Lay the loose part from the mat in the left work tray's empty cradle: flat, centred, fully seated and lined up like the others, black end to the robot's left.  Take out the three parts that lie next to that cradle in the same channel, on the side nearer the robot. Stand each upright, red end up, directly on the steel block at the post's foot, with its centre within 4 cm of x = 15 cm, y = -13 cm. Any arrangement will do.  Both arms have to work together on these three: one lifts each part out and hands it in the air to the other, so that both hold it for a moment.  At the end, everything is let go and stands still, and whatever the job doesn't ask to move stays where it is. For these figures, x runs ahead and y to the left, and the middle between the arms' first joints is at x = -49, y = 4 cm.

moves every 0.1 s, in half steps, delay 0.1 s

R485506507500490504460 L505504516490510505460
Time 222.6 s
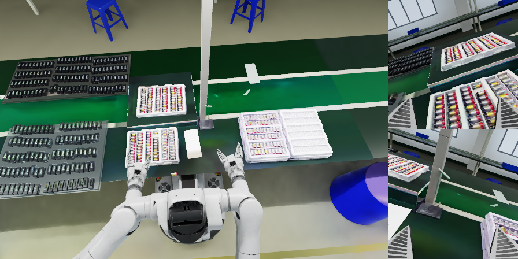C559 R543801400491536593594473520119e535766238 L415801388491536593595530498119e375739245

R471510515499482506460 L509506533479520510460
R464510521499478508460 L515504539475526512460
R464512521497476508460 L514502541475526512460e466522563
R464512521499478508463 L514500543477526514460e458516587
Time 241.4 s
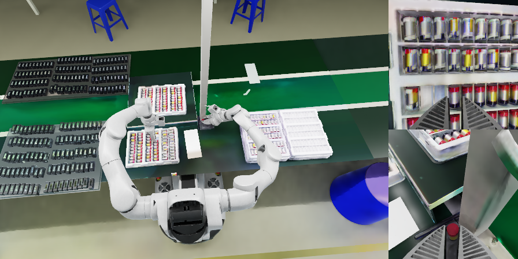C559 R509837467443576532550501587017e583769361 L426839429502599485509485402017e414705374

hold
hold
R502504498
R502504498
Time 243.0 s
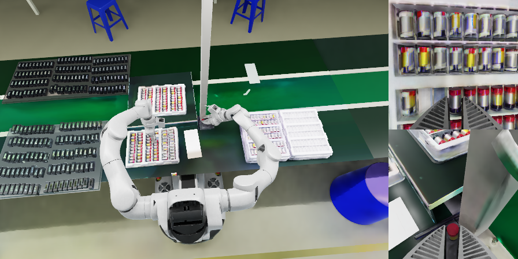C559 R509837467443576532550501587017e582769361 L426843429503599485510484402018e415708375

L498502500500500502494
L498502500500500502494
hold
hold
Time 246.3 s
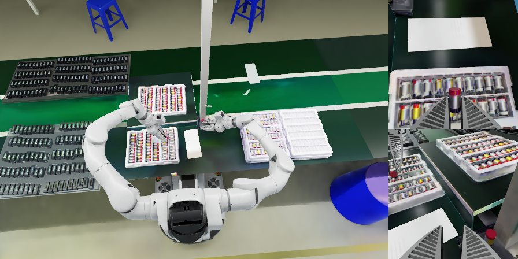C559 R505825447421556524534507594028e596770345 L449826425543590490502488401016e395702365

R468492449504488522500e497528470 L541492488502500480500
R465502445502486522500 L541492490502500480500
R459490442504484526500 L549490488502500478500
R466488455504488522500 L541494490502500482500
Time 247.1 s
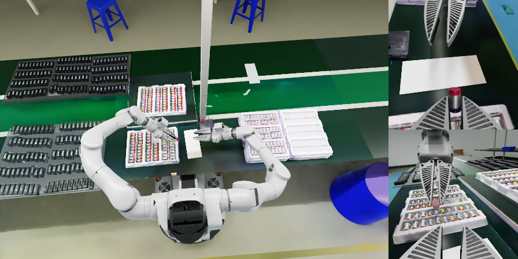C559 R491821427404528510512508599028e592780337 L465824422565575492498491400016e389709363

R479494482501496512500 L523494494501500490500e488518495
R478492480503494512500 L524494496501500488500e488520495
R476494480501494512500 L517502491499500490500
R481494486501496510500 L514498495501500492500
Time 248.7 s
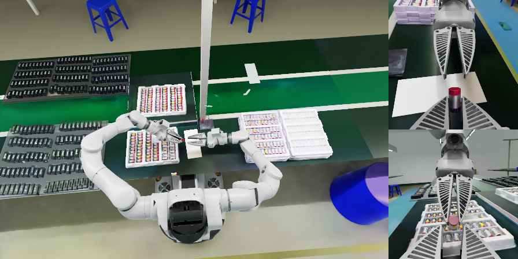C559 R483820420401514502503508600028e585785338 L472823420574567493497493400016e386714362

R498496500 L504496500
R500496500
hold
hold
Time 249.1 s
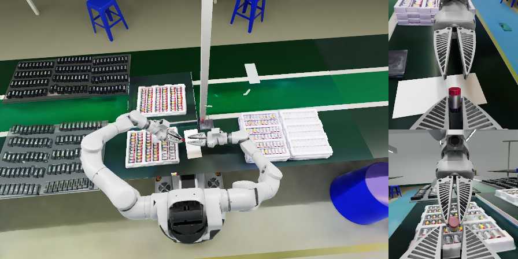C559 R483820420401513502503507600028e585785338 L473823420574567493497493400016e386714362

hold
R484502501500500502500
R470504503
R468506503
R472506502
R482508500
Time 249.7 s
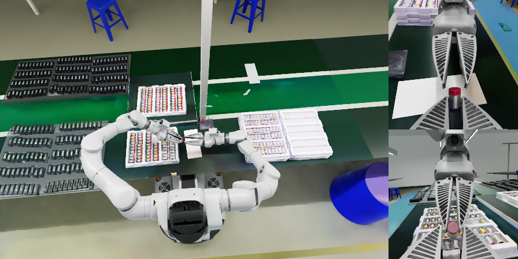C559 R478820420401512503503507600028e583786339 L473823420574567493497493400016e386714362

R490504499
R496504500500500498485
R498506500500500498485
R500508498500498498495
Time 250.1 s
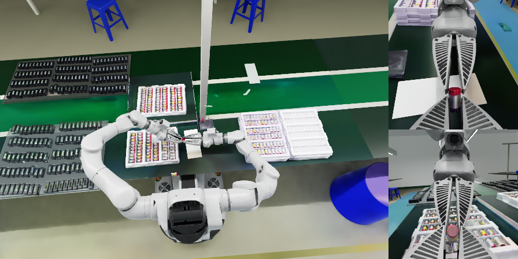C559 R476820420401511503503507600017e582787339 L473823420574567493497493400016e386714362

R500508498
R500508500
R502506500
R502506498
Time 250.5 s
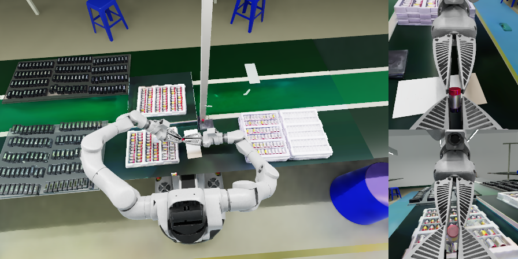C559 R476820420401512502503507600017e582787339 L473823420574567493497493400016e386714362

R500506498
R500506498
R500506498
R500506498 L500500498500500498514
R500506498 L500500498500500498509
R500504500
hold
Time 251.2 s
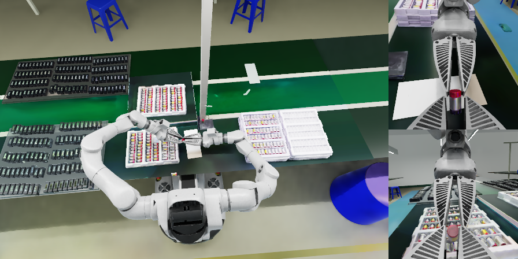C559 R476820420401512502503507600017e582787339 L473822420574566493496493400026e386714362

hold
hold
R529496509499506494500 L480498500499500508500
R559494517497510486500 L460496498499500514500
R561494517497510486500e559458489 L458494500499500514500
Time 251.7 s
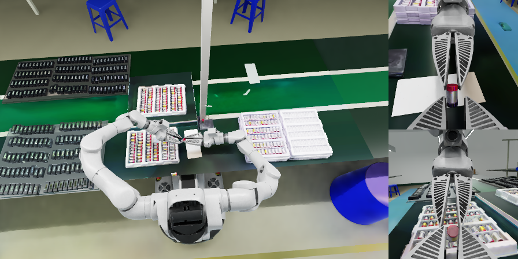C559 R481820422402517505506508600017e586784338 L469822419572569492497492400026e386713361

R558496527496510482500e553456495 L458496502499498516500
R563494542496514478500 L455498504498500520500
R553490539498512482500 L461496505498500518500
R547494538498512482500 L461500505498500518500
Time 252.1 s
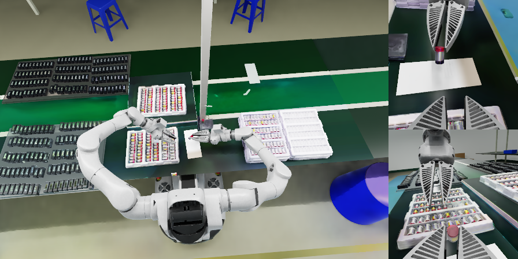C559 R492821427406531511515509598017e595776337 L462822420563577491499490401026e386707360

R550492551498514480500 L455504504498500520500e500482496
R544490546498512482500 L463502505500500518500e500486496
R542494548498512482500 L464504503498500518500
R545498556498512480500 L455506504498500520500
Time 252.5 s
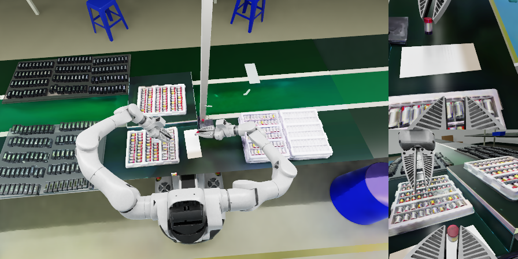C559 R501822436412544519525510596017e599770339 L454823420553584490500488401026e387704360

R540496550500510482500 L461506507498500518500
R535498553498512482500 L461508509498498518500
R539508558496514478500 L455510508498498520500
R532502551498512482500 L461508509500500518500
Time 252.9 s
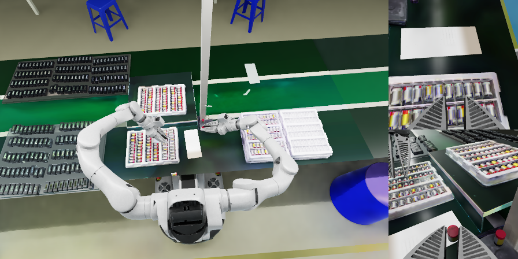C559 R510824447422558525535508593017e599767344 L446824420542590489502486401026e390701361

R526506552500512482500 L461510509500500518500
R527518559498512480500e470504540 L457514508498500520500
R522512552497510484500e469506537 L461512509498500518500
R504522547495512484500 L463516509498500520492
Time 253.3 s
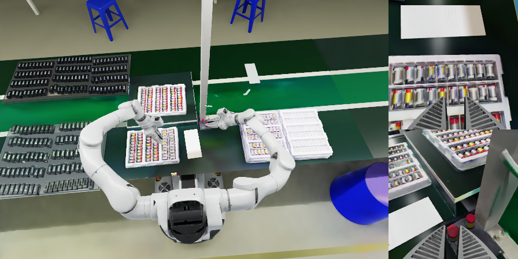C559 R516828457433568529543504590017e594766351 L439827421531594488504486401026e393699363

R496538544496514480500 L459520508498500520492
R491532537497510484500 L465516509498500518500
R492516519501504494500 L467522507498500518500
R495506510 L469528505498500520500
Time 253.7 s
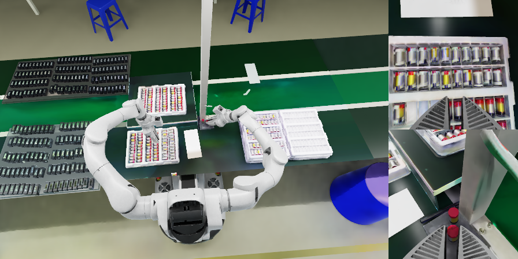C559 R516835464443576532550501587017e588767357 L433830423520597486506485401017e398699366

R498508502 L472526504498500518500
R498506502 L482516504499500510500
R498504500 L486516505499500508500
R498504500 L488518503499500510500
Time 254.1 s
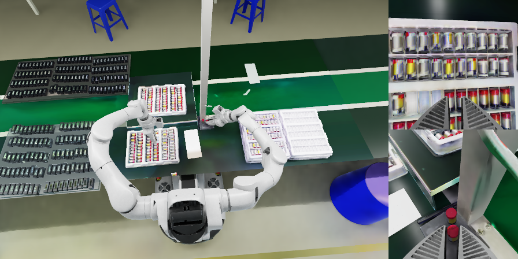C559 R516836464443576532550501587017e588768357 L429834423512598485507484402017e403700369

L490518501499500510500
L490516503501500508500
L490514505501500508500
R500504500 L490512503499500508500e521500508
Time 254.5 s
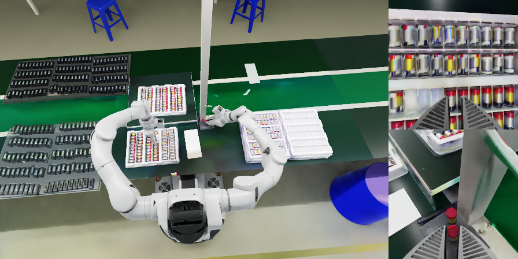C559 R516836464443576532550500587017e588768357 L428837423507599485508484402017e406701370

L490512503499500506500
L495510506501500506500
L497508506
L496506504
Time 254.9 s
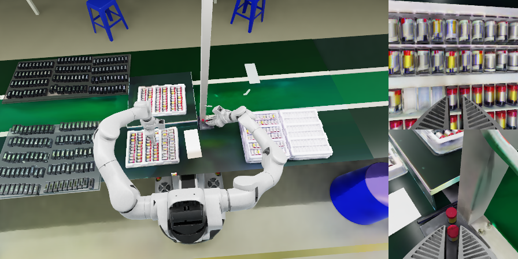C559 R516836464443576532550500587017e588768357 L428839423503599484509484402017e408702371

L494502503
L496502502
L496502502
L496500504
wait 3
L498504502
L496510504
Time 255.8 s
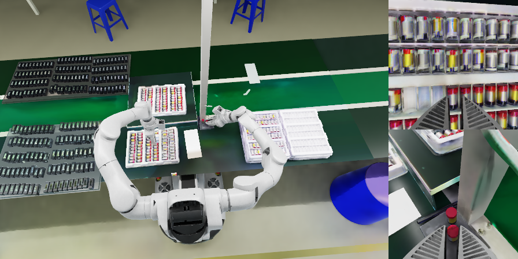C559 R516836464443576532550500587017e588768357 L427839424503599484509484402017e409703372

L496516502
L498516500
L498516500
L498518500
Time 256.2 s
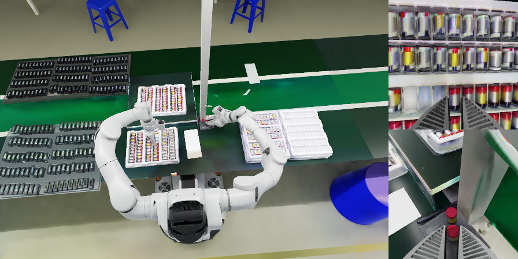C559 R516836464443576532550500587017e588768357 L426842424503599484510484402017e409704372

L500516498
L500512498
L500508500
L500504500
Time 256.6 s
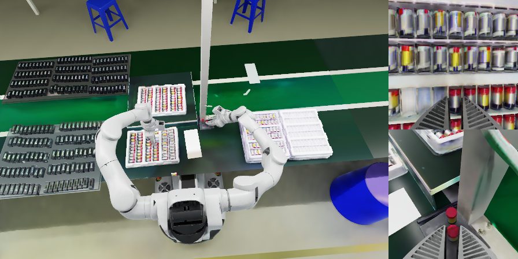C559 R516836464443576532550500587017e588768357 L426843424503599484510484402017e409705373

L500500500500502500495
L500498500500502500495
hold
L500498500500500500506
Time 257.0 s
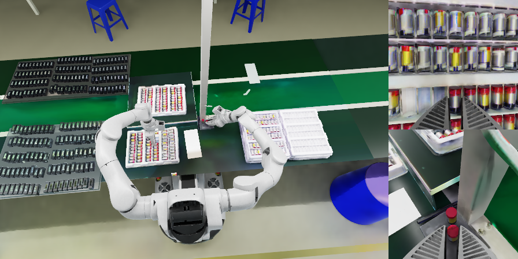C559 R516836464443576532550500587017e588768357 L426843424503599484510484402017e409705373

hold
hold
L500500500
hold
L500502500
L500500500
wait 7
R500500500500500500517 L500496500
R500500500500500500517 L500492500
R500500500500500500510 L500472500
R502498498 L500454500
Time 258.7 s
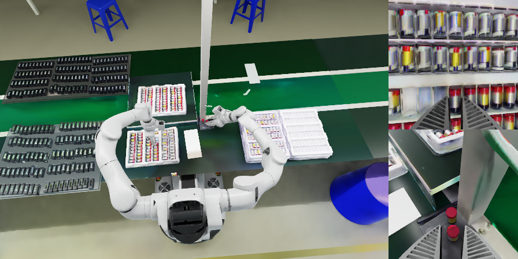C559 R516836464443576532550500587032e588768357 L426841424503599484509484402016e408704372

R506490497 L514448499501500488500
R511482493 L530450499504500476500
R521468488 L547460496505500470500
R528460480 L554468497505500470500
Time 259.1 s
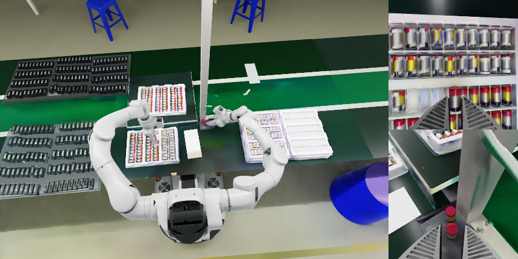C559 R518833463443576533550500587032e590767355 L431832423515598486507485401016e402699368

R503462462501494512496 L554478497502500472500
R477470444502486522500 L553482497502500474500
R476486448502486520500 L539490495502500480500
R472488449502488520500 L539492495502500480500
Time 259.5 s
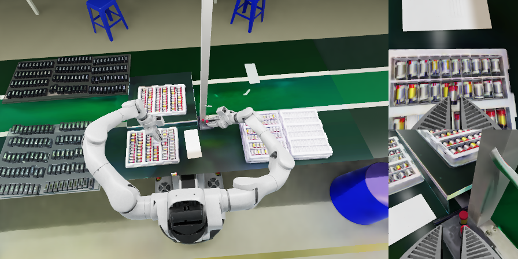C559 R516827455433568530543503590028e596766349 L441828423531594488504486401012e396699365

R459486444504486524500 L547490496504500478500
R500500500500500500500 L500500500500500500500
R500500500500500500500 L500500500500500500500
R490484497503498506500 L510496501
